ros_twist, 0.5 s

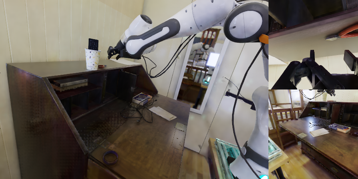R 825 -191 319, 66 -34 -67, 47 88 2, 60. Camera 366 587 421, 31 -90 -32, -91 -38 17

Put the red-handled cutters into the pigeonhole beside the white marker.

twist: {linear: {x: 0.001, y: -0.001, z: 0.000}, angular: {x: -0.01, y: 0.00, z: 0.00}}
gripper: {position: 0.060}
